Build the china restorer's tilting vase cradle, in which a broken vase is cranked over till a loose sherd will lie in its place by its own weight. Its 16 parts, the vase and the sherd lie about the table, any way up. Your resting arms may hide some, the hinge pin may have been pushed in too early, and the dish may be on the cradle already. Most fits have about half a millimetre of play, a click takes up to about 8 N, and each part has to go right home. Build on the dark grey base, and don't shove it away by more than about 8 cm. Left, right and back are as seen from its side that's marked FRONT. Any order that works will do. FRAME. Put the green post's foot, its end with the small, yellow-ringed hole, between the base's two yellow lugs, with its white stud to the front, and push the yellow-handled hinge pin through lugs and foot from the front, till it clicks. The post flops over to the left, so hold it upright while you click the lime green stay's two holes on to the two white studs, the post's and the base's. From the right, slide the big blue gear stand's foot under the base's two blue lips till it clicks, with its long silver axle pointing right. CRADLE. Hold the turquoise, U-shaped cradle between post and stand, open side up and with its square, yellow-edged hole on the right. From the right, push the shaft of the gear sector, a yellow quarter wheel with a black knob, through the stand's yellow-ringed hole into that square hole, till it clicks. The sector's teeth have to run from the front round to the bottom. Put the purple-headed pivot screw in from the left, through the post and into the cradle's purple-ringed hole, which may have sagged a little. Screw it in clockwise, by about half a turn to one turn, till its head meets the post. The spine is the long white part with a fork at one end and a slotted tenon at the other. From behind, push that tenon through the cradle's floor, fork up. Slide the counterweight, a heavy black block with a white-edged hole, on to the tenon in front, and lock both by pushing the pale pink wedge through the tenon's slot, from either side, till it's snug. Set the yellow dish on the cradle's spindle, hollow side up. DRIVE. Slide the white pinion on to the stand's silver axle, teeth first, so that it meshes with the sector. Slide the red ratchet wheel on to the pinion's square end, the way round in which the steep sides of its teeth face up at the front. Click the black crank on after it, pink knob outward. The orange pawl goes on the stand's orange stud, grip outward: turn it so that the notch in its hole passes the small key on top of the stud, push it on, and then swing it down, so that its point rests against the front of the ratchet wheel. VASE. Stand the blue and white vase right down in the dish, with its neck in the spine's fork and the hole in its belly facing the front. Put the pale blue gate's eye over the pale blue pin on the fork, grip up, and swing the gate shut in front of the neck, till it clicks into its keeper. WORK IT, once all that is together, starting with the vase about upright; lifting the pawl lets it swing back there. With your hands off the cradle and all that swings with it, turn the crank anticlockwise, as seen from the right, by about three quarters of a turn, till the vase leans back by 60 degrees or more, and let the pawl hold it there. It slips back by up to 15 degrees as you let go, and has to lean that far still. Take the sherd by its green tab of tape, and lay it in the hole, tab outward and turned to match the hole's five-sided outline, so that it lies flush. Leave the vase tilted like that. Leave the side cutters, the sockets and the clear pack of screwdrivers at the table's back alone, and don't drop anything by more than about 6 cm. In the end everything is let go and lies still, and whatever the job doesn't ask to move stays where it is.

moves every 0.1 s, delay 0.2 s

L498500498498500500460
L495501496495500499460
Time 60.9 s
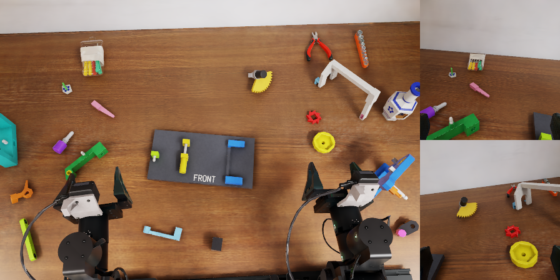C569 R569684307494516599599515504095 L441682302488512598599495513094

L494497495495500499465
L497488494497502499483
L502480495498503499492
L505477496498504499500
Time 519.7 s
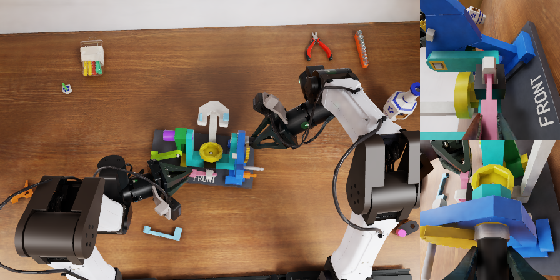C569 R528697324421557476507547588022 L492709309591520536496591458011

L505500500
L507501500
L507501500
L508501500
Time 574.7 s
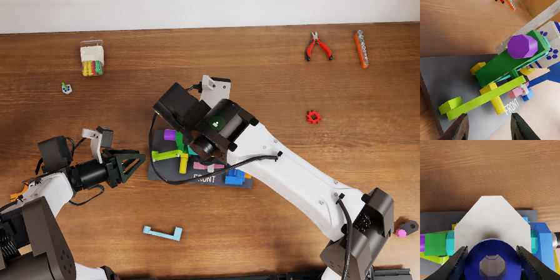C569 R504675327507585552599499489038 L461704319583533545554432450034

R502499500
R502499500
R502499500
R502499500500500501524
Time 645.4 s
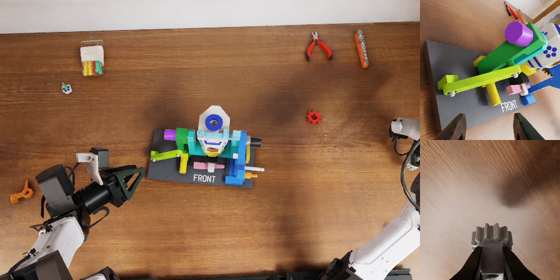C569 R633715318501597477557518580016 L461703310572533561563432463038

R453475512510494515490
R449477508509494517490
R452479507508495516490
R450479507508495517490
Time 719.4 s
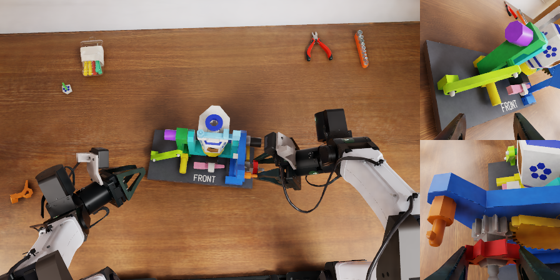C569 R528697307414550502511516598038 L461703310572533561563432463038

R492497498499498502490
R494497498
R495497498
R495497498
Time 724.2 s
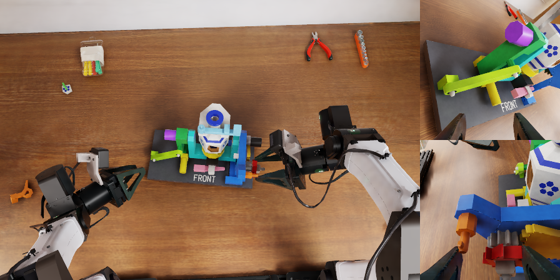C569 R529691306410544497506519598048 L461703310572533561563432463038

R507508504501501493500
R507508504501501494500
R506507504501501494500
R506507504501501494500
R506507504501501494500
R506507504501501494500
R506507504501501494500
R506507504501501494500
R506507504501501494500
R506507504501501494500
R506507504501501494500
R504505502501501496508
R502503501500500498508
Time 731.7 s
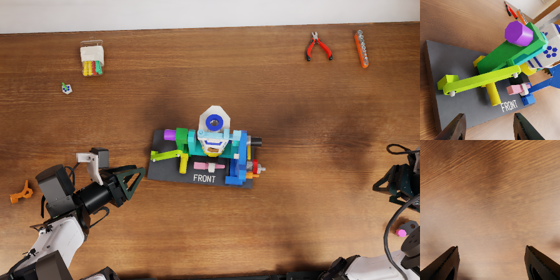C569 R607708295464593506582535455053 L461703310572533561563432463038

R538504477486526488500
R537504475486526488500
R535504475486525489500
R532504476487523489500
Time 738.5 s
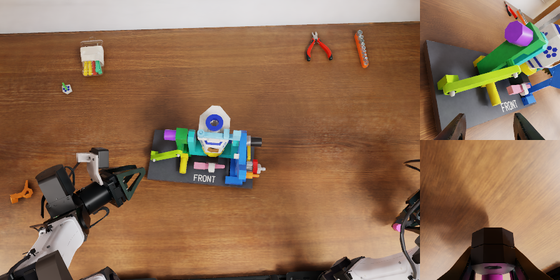C569 R620720282478597492558507419026 L461703310572533561563432463038

R477491522513477510490
R475492521513477511490
R474492520513477511490
R473493520513477512490
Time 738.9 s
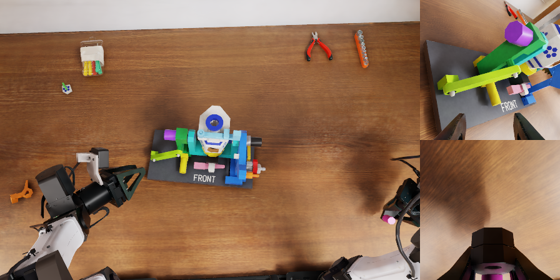C569 R612718288470595495575521437026 L461703310572533561563432463038

R472494518512478512490
R472494518513478513490
R471493517513478513490
R471492517514478513490
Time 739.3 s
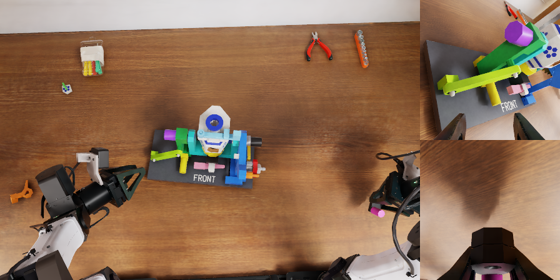C569 R604717293460592496585535459026 L461703310572533561563432463038

R470491516514479513490
R470491515514479514490
R469491514514480514490
R469490514515480514490
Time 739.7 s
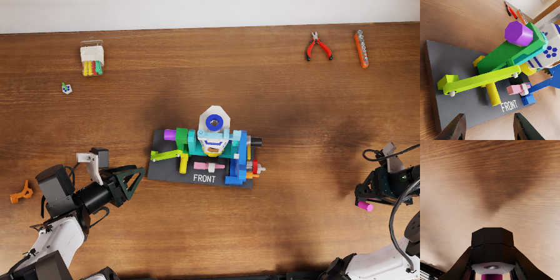C569 R594715297451587495586548485026 L461703310572533561563432463038

R468489513515480515490
R468489512515480515490
R468489512516481515490
R468488512516482516490
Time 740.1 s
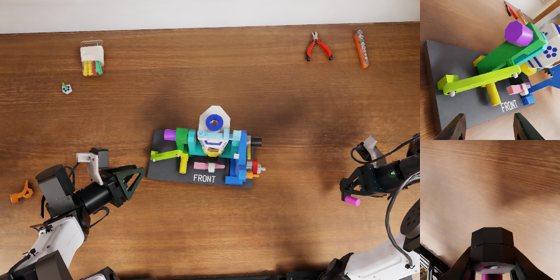C569 R585713300441581493580559510026 L461703310572533561563432463038

R467487511516482516490
R467487510517482517490
R467486509517483517490
R467485509517484517490
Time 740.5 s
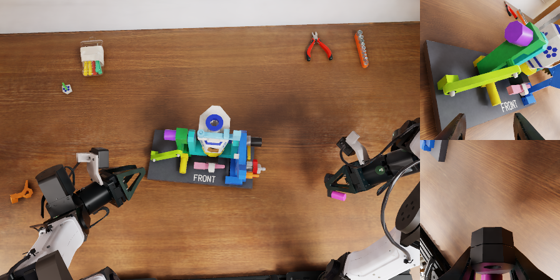C569 R575711302432573489566566534026 L461703310572533561563432463038

R466484509518484518490
R466484509518484518490
R465484508518485519490
R465484507518486519490
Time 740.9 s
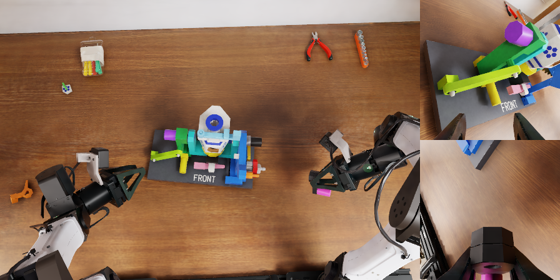C569 R564708303425564485547568556026 L461703310572533561563432463038

R465483506518487519490
R467483506517489518490
R475485506513493515490
R479488506510496512490
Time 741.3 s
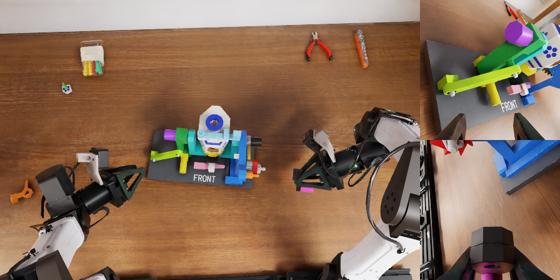C569 R553705303418554480524564573026 L461703310572533561563432463038

R481490506507498509490
R482491505505499508490
R485493505504500507490
R488494505503501506490
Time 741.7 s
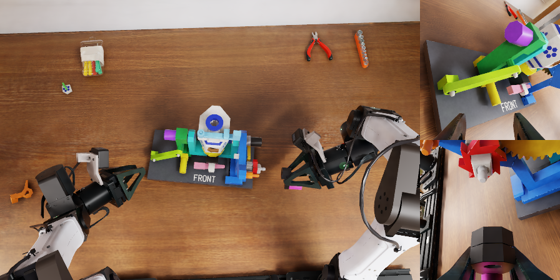C569 R546702303415548477511558580026 L461703310572533561563432463038

R489494505503501505490
R489494504503501505490
R489494504502501505490
R490494503502501505490
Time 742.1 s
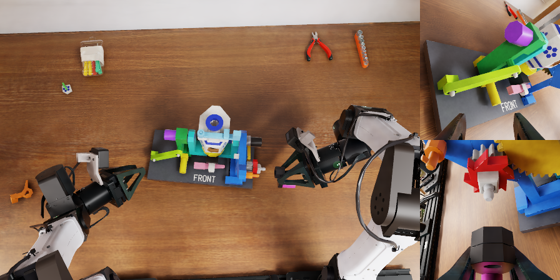C569 R543702304414546477508556582026 L461703310572533561563432463038

R493495503501502504490
R496495503501502504490
R497495502500503503490
R498496502500502503490
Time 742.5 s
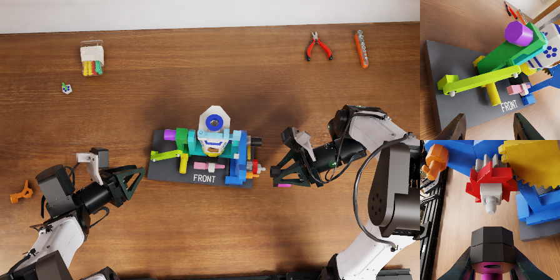C569 R540701304414544477505555584026 L461703310572533561563432463038

R498496501500502503490
R498496501500502503490
R498496501
R499498500
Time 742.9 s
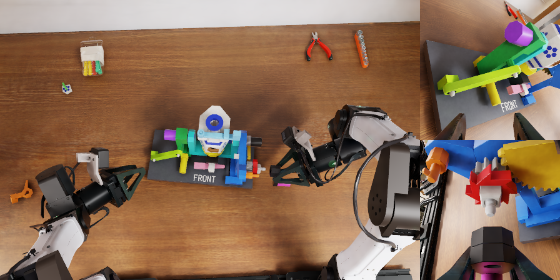C569 R540701304413544477505554584026 L461703310572533561563432463038

hold
hold
hold
hold
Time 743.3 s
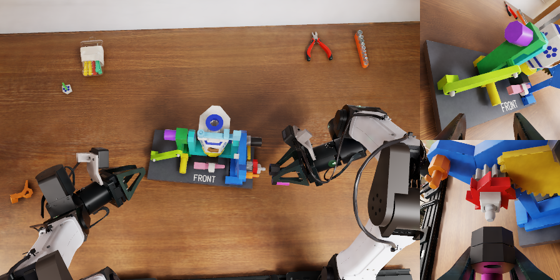C569 R540700305412542478505554584026 L461703310572533561563432463038

R498500499
R495500499500499499490
R493500499
R493500499
R494499500
R494498500
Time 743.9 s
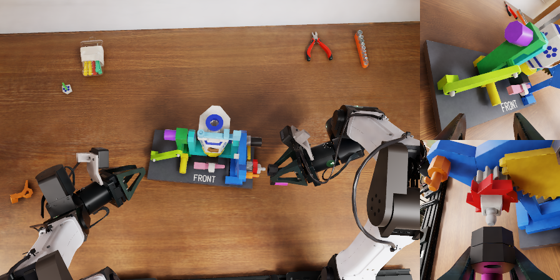C569 R538701305412542478504554584027 L461703310572533561563432463038

R494498501
R494498500
R495497501
R497496500
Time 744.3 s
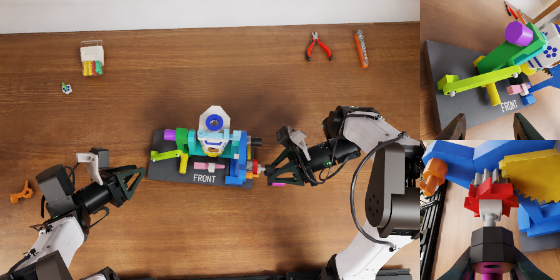C569 R537701305412542477504554584026 L461703310572533561563432463038

R498496500
R498497500
R498497500
R498497500
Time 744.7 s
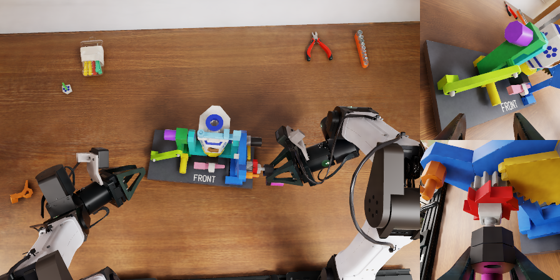C569 R536701305412542477504555584027 L461703310572533561563432463038

R499497500
hold
hold
hold
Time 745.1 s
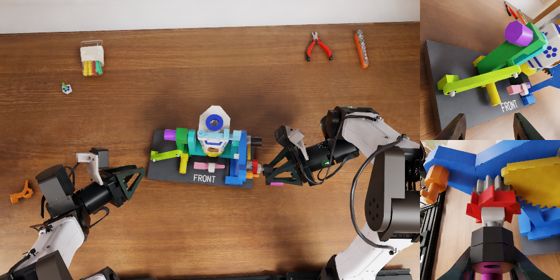C569 R536700305412543478505554584027 L461703310572533561563432463038

hold
R498500501
R497500501
R497500501
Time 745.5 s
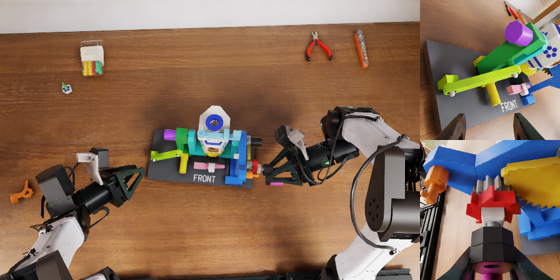C569 R536700305412543478505554584027 L461703310572533561563432463038

hold
hold
hold
hold
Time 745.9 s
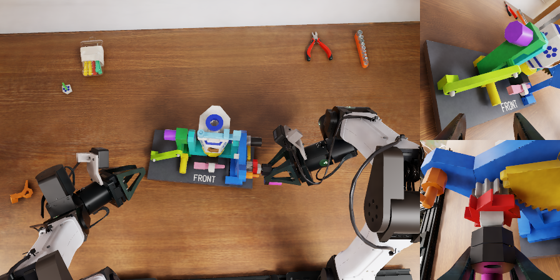C569 R535700305412543478505554584027 L461703310572533561563432463038

R499499500
R497499501
R497499501
hold
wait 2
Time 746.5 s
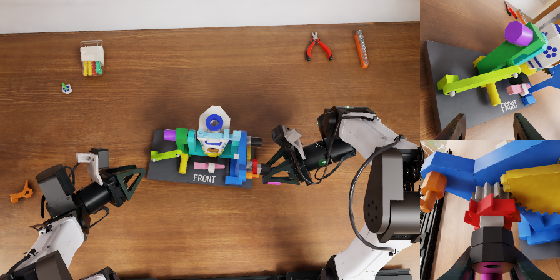C569 R534700305412543478505554584027 L461703310572533561563432463038

hold
R497500500
R493500500
R491499500
R490499499498500501490
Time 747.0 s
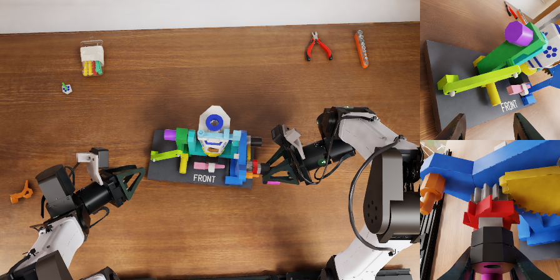C569 R534700305412543478505553584027 L461703310572533561563432463038

R490498499498501503490
R489496500499501504490
R489494500499500505490
R489493500499500505490
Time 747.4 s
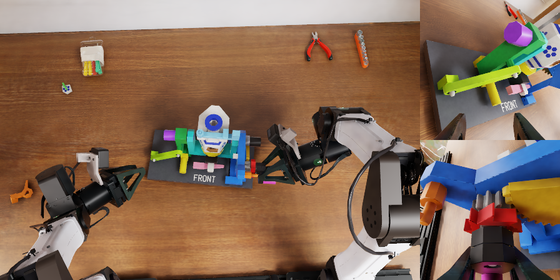C569 R531700305412542478505553585027 L461703310572533561563432463038

R491493501499500505490
R491493501499500505490
R491493501500500505490
R491493501500500505490
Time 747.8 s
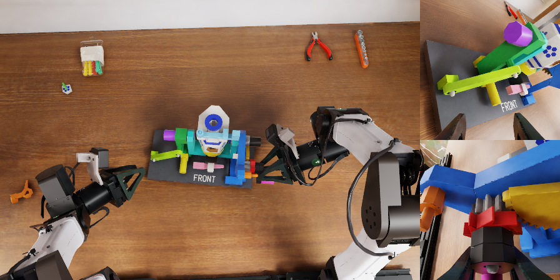C569 R530700305412542478505553584027 L461703310572533561563432463038

R491493501500500505490
R491493500499500505490
R492493500500500505490
R492493501500500505490
R492493501500500505490
R492493501500500505490
R492493501500500505490
R492493501500500505490
R492493501500500505490
R492493501500500505490
R492493501500500505490
R495496500500500503490
R498499500500500501490
R498499500500500501524
R498498500500500501524
R499499500500500501516
R502501501
R503502500
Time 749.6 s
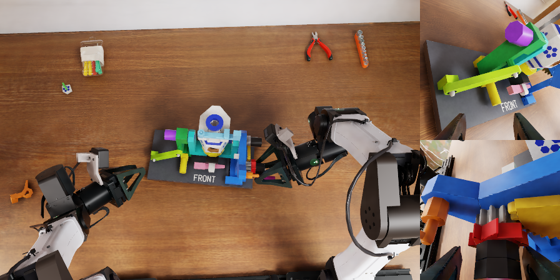C569 R529699305411540478503554584049 L461703310572533561563432463038

R503503500
R507502501
R510500501
R512499502
R514499505
